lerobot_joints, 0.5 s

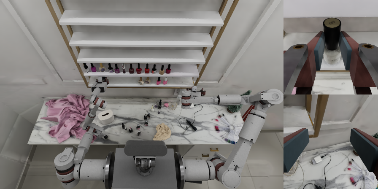R joints 31 64 -14 -116 61 107 94, 527 -379 466, 72 -49 -49, -39 -87 30, 59. L joints 29 89 -60 -113 0 114 -30, 616 291 462, 87 1 -49, 1 -100 -1, 21. Camera -114 18 1359, 55 0 -83, 0 -100 1
{"right_j1.pos": 31.1, "right_j2.pos": 63.5, "right_j3.pos": -14.3, "right_j4.pos": -115.8, "right_j5.pos": 61.2, "right_j6.pos": 107.4, "right_j7.pos": 94.1, "right_grip.pos": 76, "left_j1.pos": 29.1, "left_j2.pos": 89.5, "left_j3.pos": -59.8, "left_j4.pos": -113.4, "left_j5.pos": 0.1, "left_j6.pos": 114.1, "left_j7.pos": -30.0, "left_grip.pos": 26}

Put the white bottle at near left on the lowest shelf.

{"right_j1.pos": 31.1, "right_j2.pos": 63.5, "right_j3.pos": -14.3, "right_j4.pos": -115.8, "right_j5.pos": 61.2, "right_j6.pos": 107.4, "right_j7.pos": 94.1, "right_grip.pos": 76, "left_j1.pos": 29.5, "left_j2.pos": 90.1, "left_j3.pos": -60.3, "left_j4.pos": -113.1, "left_j5.pos": 0.6, "left_j6.pos": 114.0, "left_j7.pos": -29.3, "left_grip.pos": 45}
